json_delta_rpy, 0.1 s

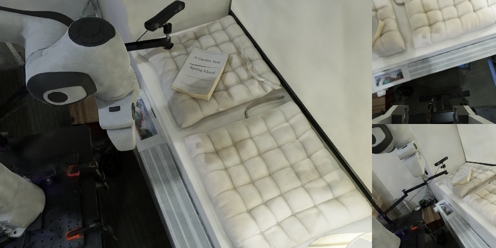R 381 28 316, 7 2 -100, -13 -99 -3, 45. Camera 419 -383 938, 12 51 -85, 97 -23 0

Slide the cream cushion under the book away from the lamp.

{"arm": {"position": {"x": 9.3, "y": 5.3, "z": -0.1}, "rotation": {"roll": 0.6, "pitch": -0.8, "yaw": -1.1}, "grip": 0.42}}
